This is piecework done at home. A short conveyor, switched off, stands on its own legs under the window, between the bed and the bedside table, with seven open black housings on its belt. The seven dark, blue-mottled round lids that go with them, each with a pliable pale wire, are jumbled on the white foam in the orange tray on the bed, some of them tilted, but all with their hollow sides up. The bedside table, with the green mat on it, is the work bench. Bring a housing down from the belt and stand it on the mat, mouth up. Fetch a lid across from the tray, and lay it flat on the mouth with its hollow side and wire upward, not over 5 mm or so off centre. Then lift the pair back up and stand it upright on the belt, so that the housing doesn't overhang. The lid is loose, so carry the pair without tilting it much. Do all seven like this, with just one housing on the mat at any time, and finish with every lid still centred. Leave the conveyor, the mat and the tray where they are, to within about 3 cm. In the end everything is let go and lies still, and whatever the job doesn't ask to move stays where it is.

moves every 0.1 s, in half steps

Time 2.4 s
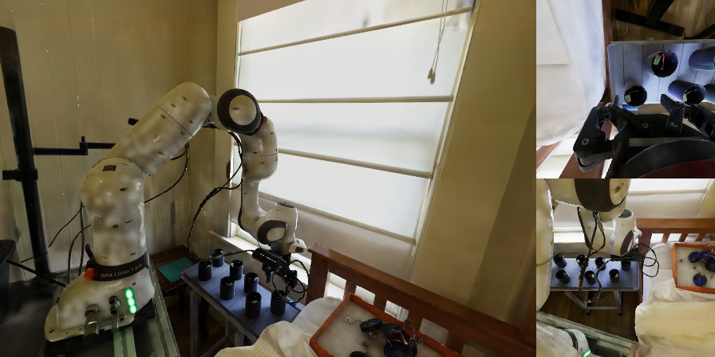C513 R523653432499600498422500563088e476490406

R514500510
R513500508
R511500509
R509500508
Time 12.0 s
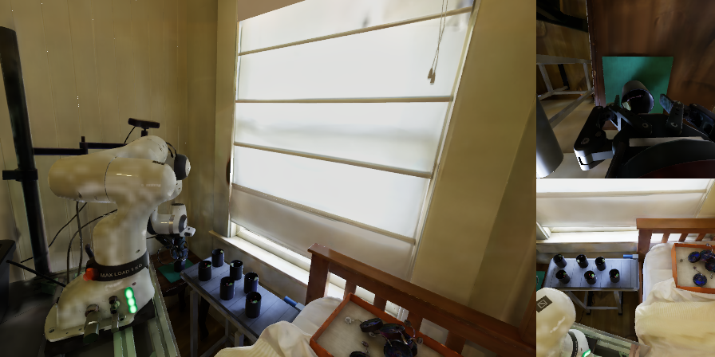C513 R387697526500600499422500563086e401542455

hold
hold
hold
hold
R501498496
R501498496
R501498496
R501498496
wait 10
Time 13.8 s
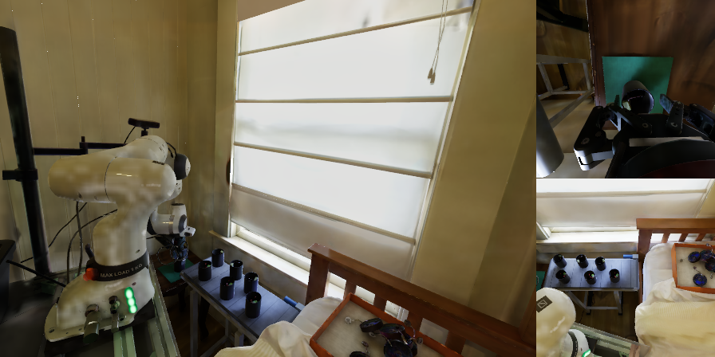C513 R387696526500600500422500563086e401542455

hold
hold
R502480499
R503458501
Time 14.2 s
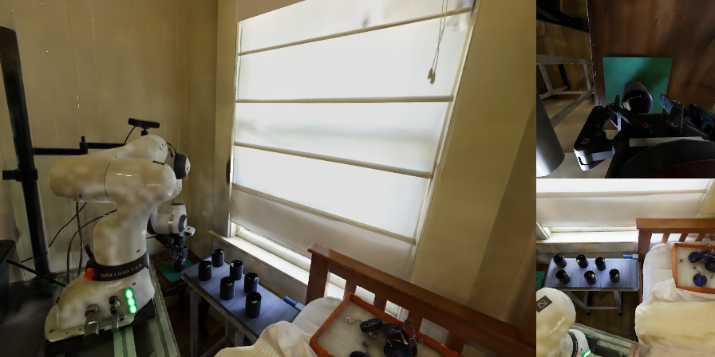C513 R387695526500600500422500563086e401540455

R503422501
R502396499
R505362494
R508338485
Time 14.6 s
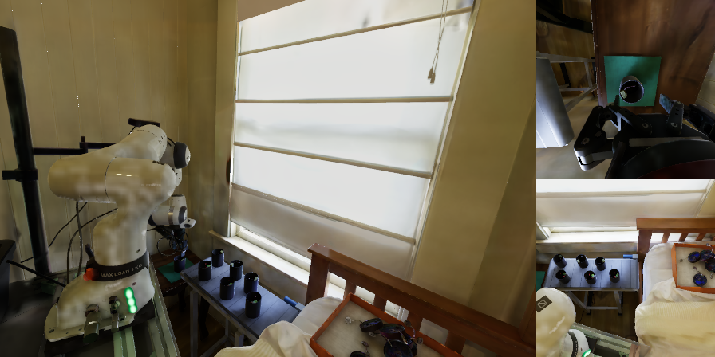C513 R386681529499600502422499563086e401528454

R525324467
R542316447
R573330418493500498500
R598346398493498498500
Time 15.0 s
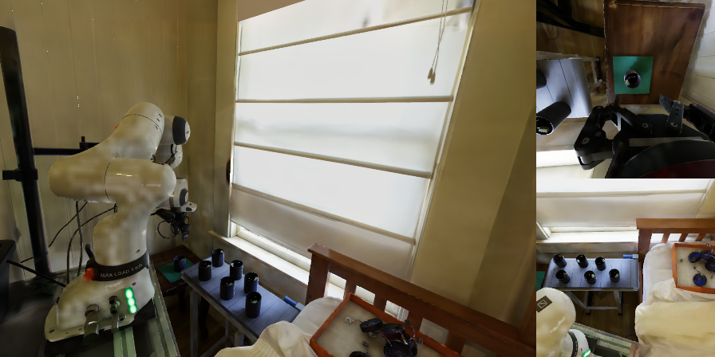C513 R392657525500600503423498564086e404505449

R623378378492498500500
R637404369494498500500
R643430367
R642444372
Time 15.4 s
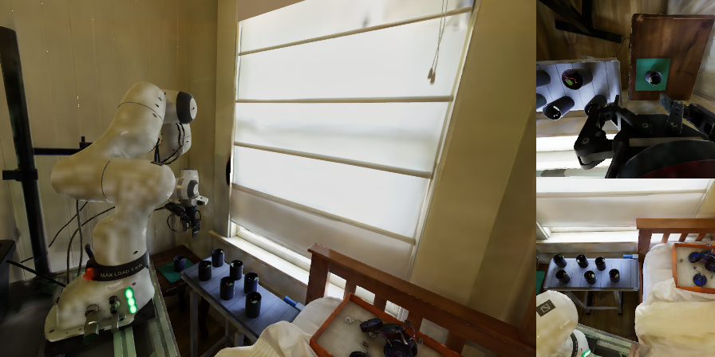C513 R412643507500600499424501565086e414487440

R639452375
R637452382503494501500
R638452385503494501500
R637450390504494501500
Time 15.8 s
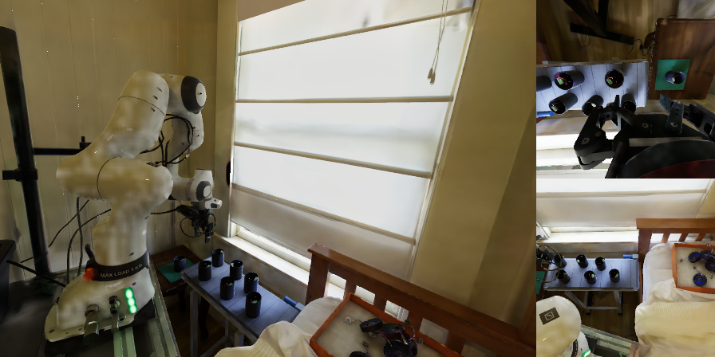C513 R434638488500600498424501565086e425477430

R639450394504494499500
R637450394504494499500
R637450396504494499500
R640450398504494499500
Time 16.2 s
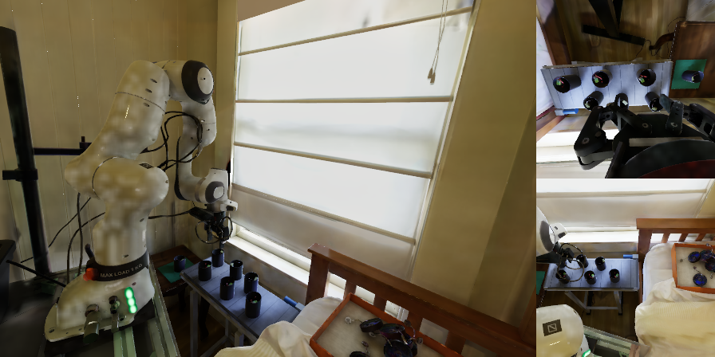C513 R455633469499600498424501565086e435470419

R644450398504494499500
R647452400504494499500
R647452400504494499500
R647454400501494497500
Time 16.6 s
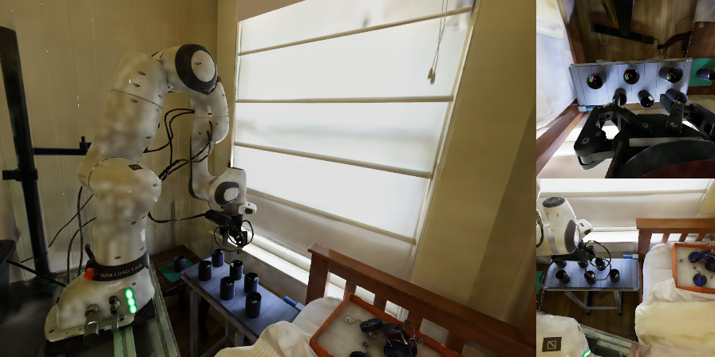C513 R476627452500600500424500565086e442465406

R646454398502494499500
R646454398
R648454397
R652454398
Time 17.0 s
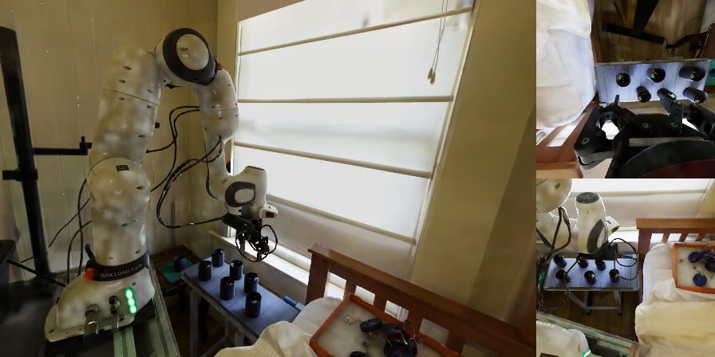C513 R497622434500600500424500564086e445463396

R657454400
R660454402
R662456403
R664458400
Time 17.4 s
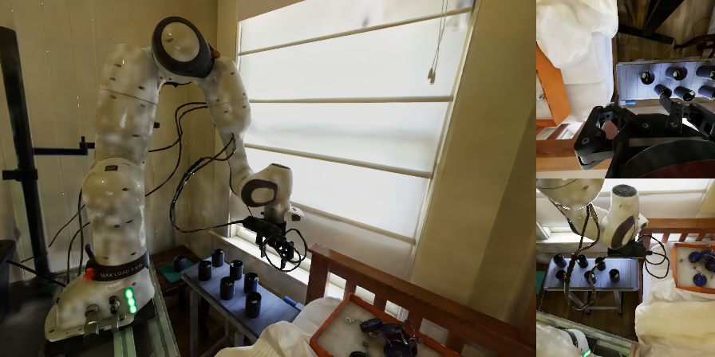C513 R517615417500600501423500564086e448462389

R668460399
R669466397
R671472396
R673476396
